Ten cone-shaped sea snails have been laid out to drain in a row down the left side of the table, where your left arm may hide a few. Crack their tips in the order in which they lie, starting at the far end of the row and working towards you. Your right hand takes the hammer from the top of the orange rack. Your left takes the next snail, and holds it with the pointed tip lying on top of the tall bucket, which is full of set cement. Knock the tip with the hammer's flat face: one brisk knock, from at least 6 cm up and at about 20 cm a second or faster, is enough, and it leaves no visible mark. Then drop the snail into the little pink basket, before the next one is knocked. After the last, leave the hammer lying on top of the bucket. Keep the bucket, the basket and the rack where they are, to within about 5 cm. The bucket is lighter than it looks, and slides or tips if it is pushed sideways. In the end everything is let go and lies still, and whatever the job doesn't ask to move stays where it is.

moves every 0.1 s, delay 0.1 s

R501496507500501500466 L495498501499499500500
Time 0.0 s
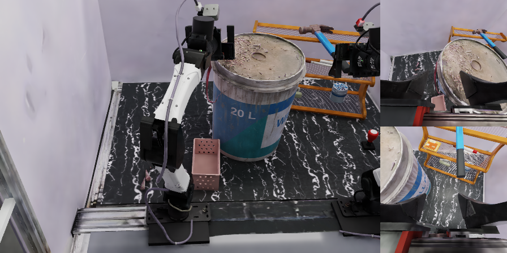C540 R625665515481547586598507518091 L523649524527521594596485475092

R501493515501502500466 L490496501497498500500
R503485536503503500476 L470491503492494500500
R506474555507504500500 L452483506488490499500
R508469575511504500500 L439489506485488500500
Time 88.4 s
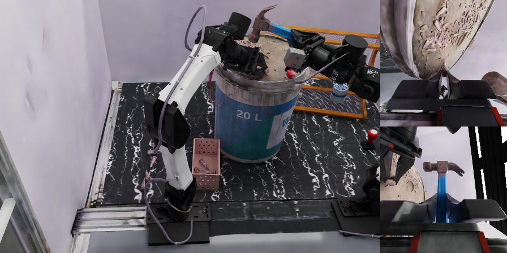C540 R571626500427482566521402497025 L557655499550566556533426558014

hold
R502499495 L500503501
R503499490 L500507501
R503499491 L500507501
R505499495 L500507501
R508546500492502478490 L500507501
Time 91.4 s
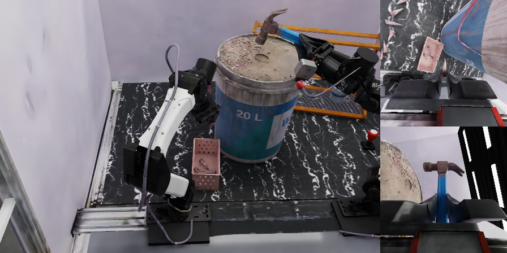C540 R576627496425471560527405487025 L517693482514580558587462531014

L496561521507516518490
L500551522508513512490
L504541523510510507490
L507522524512507502490
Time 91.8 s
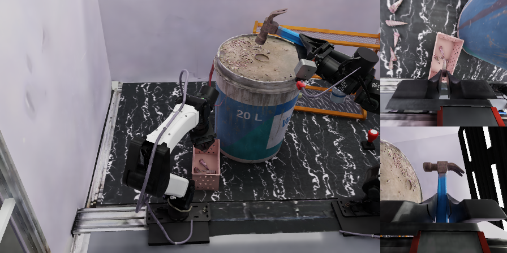C540 R576627496425471560527404487025 L513719481505586550596483521014

L508511523512505500490
L508497522512503498490
L508490520511502498490
L507487517510502498490
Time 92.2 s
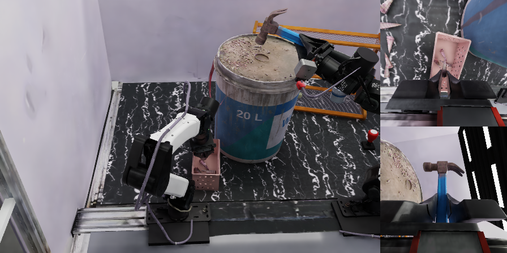C540 R576627496425471560527404487025 L514728483505585552597485516014

L506487514509502498490
L505488512508501498490
L504488511507501498490
L504489510506501498490
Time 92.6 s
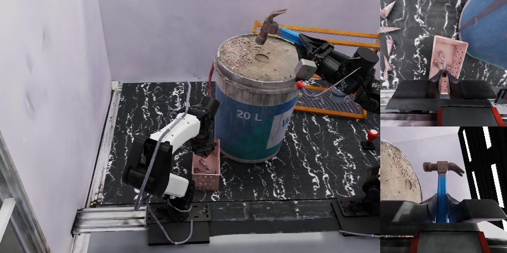C540 R576627496425471560527404487025 L514727485506584555597484515014

L503490508505501499490
L502492506503500499490
L501494504
L501495502
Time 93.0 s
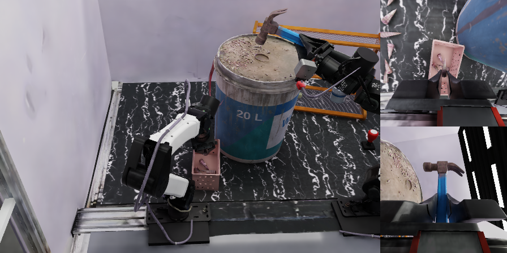C540 R576627496425471560527404487025 L515726486506581558597483514014

L501495502
L501495502
L501496501
L500498500
hold
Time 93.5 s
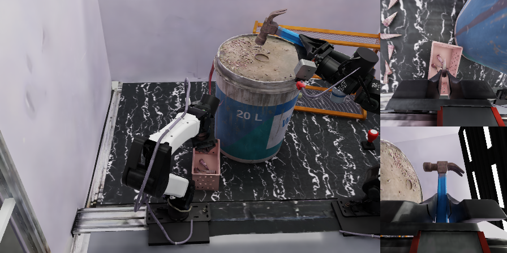C540 R576627496425472560526404488025 L515725487507581559597482514014

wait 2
L499509498
L499517497
L499525496
L499533495
L499528496498500501518
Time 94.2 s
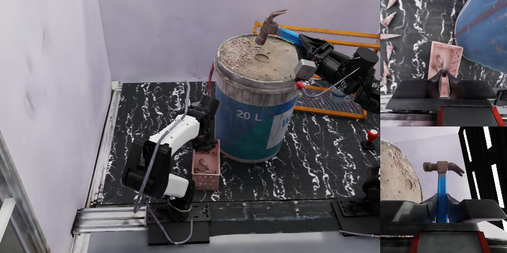C540 R576627496425472560526404488025 L515727487507580559597481513014

L500518498499500500518
L501510500500500500517
L500510498
L499511497
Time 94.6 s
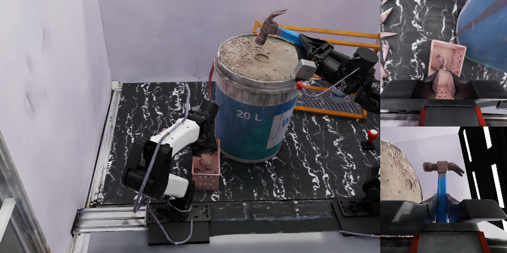C540 R576627496425472560526404488025 L515730487508580560597481513031

L498512496
L498511496
L498498496
L498484498499501501500
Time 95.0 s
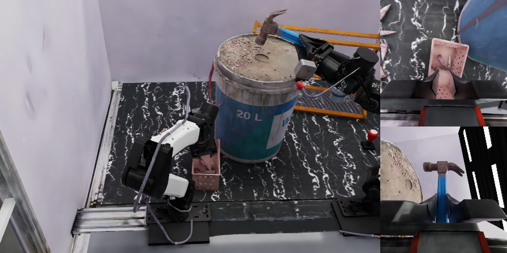C540 R576627496425472560526404488025 L515732486507581559597482513031

L491464498498501502500
L484445498497501502500
L472441499495500503500
L460450496492498505500
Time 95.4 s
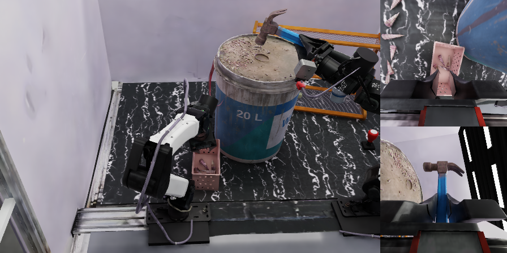C540 R576627496425472560526404488025 L513722488506580560597482514031

L453474497485502508500
L453488502482506509500
L458504516478514510500
L463511526478521509500
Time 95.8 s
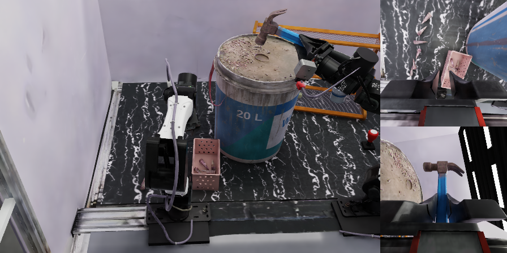C540 R576627496425472560526404488025 L497712492495585553597491523031

L470514537479529508500
L474516544481533508500
L478516548483535507500
L481518550482536506500
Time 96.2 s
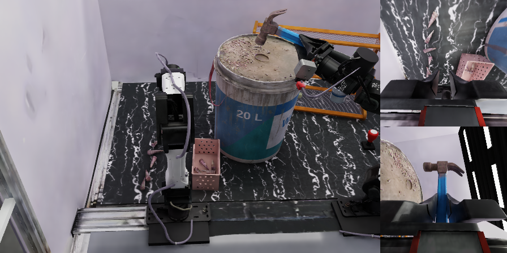C540 R576627496425472560526404488025 L486720504495595530600505502031

L483522549481536505500
L483524547480535505500
L484524543480534505500
L484524539479532505500
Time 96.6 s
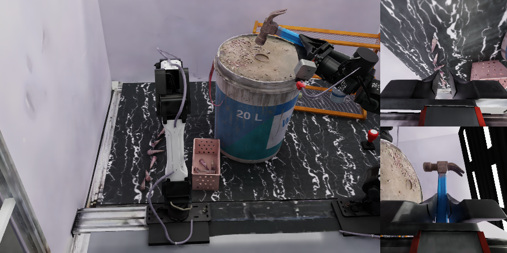C540 R576627496425472560526404488025 L481730524496599514595508469031

L487520529481528505500
L490518520482524504500
L495508504486517502500
L498499496490511501500
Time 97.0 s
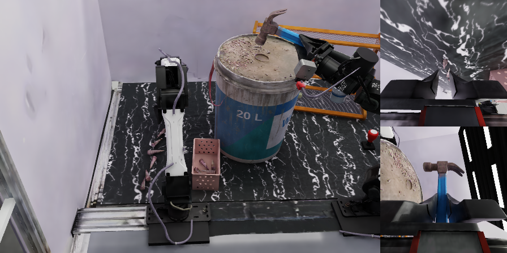C540 R576627496425472560526404488025 L477741537492600501584508446031

L500493490492507499500
L500491490494504499500
L501491492495503499500
L501493492496502499500
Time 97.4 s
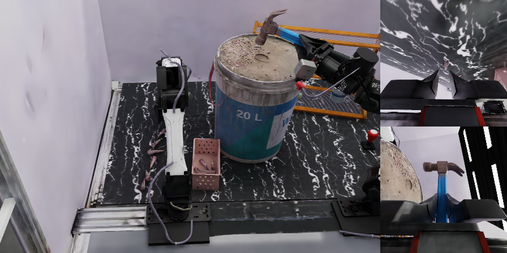C540 R576627496425472560526404488025 L476741538491600498580506441031

L502493492496502498500
L502494493496501498500
L501495495497501499500
L501498496
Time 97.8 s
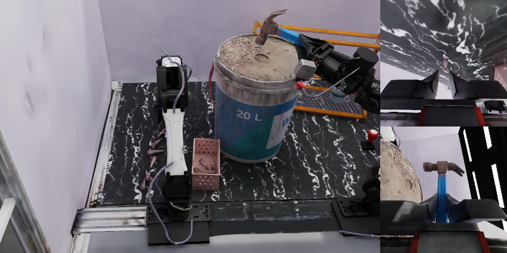C540 R576627496425472560526404488025 L476740537491599496579505439031

L501501496
L501502498
L501502499
L501503500
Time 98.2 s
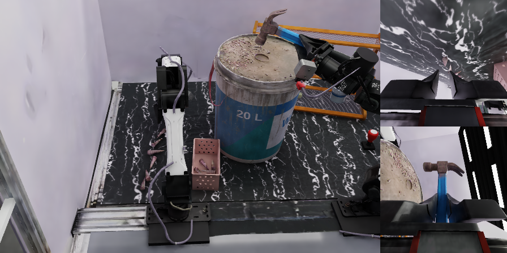C540 R576627496425472560526404488025 L476739536491599494579504439031

L501503500
L501503500
L501502500
L501502500
L501502500
L501502500
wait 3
L502509501
L503515502499500498500
L503522503
L502525504
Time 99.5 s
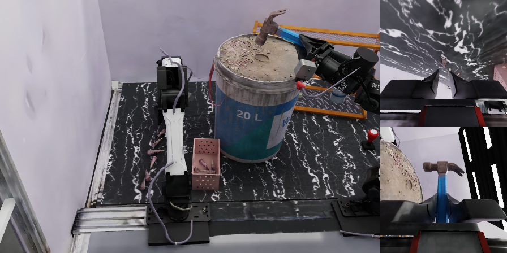C540 R576627496425472560526404488025 L477742536492599493579502439031

L501523503
L500519504
L500510505502500500495
L500504504502500500495
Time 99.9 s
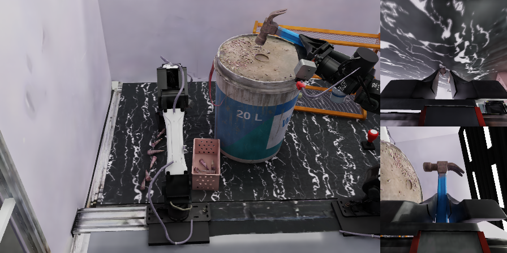C540 R576627496425472560526404488025 L477749535493599491579500439031

L500503503
L499503504
L499503504
L499503504
L499502504502500500494
L499502503502500500494
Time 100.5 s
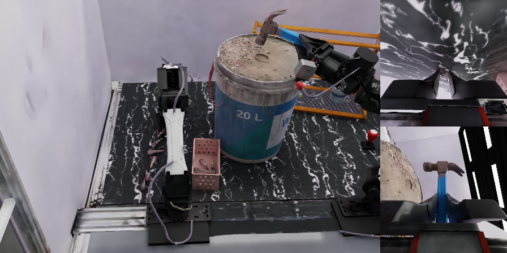C540 R576627496425472560526404488025 L478749535493599491579500438026

L498502504502499500474
L497502504502499500478
L497502505502499501486
L497502505503499501486
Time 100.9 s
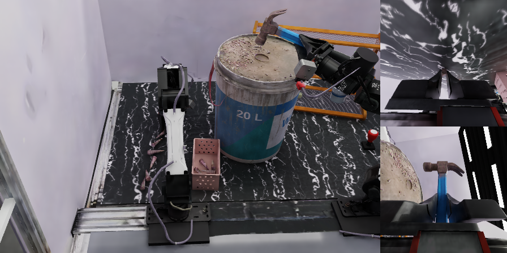C540 R576627496425472560526404488025 L478749535493599490579499438014

L497501505503499501486
L497484504504498500490
L498467504506497500490
L499440502510493500490
L500412499514489499490
L502387495520483497490
L502374490523480495490
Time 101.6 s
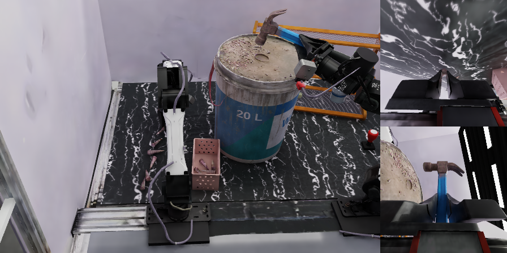C540 R576627496425472560526404488025 L479741536494600496581503442014

L503377481523476493490
L504387475522474490490
L508397470521473488490
L511401468522473486490
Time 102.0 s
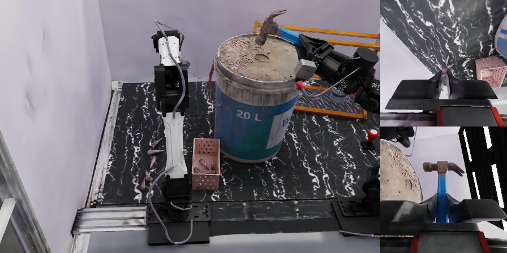C540 R576627496425472560526404488025 L479707536497598522591512461014

L515400468525473484490
L517398469527473482490
L520400468529474480490
L523402468529474478490
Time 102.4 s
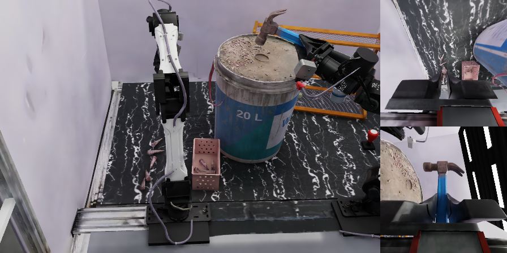C540 R576627496425472560526404488025 L483681530501589545599506486014

L529409468528476475490
L533411469529478472490
L540418471527481469490
L546421472527484466490
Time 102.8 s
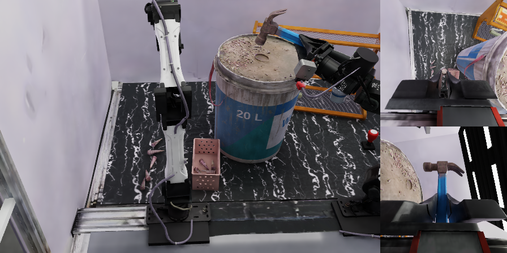C540 R576627496425472560526404488025 L489656524504573568599487508014

L556426477526489464490
L560432481525492462490
L565446485519496461490
L567459490514498460490
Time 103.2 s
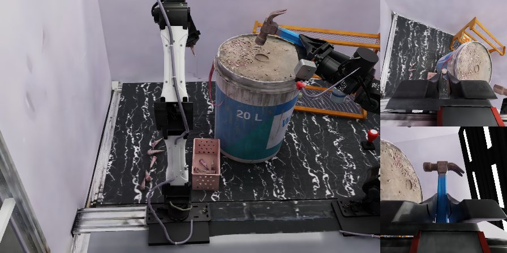C540 R576627496425472560526404488025 L505640517516555582589456512014

L568475496507500462490
L568487500502501464490
L560499503497499471490
L551506505494497476490
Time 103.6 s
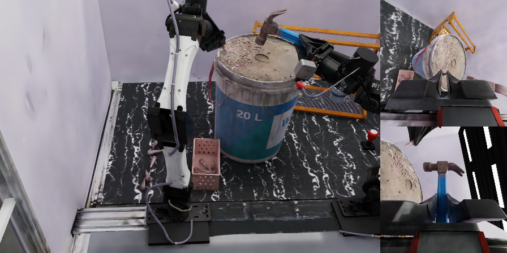C540 R576627496425472560526404488025 L528640514536548580571430510014

L536510505493496484490
L524512504492495489490
L513511504493495494490
L508512505494495497490
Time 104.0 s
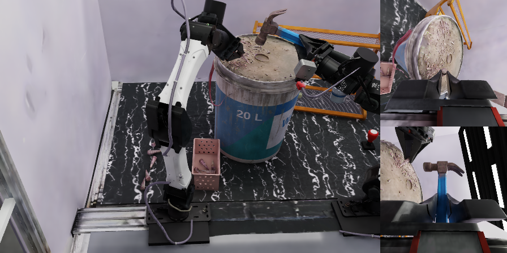C540 R576627496425472560526404488025 L541649514543553573561423519014

L503509504496496499490
L500506502497496500490
L499503500498497501490
L498506499497498502490
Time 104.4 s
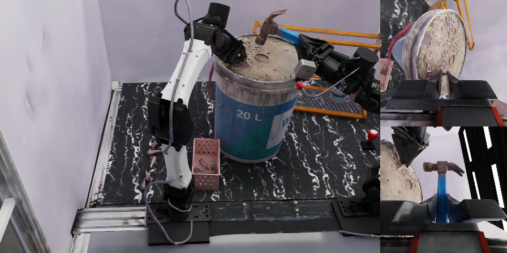C540 R576627496425472560526404488025 L543652515543557571560424525014

L498505499498498502490
L498505499498498502490
L498505499498498503490
L498505499498498503490
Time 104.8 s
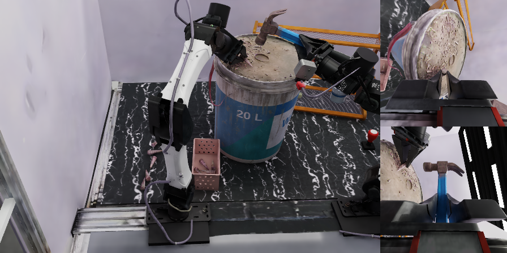C540 R576627496425472560526404488025 L543653515543557570559424526014

L498504498498499503490
L497504498498499503490
L497504498499499503490
L497504498499499503490
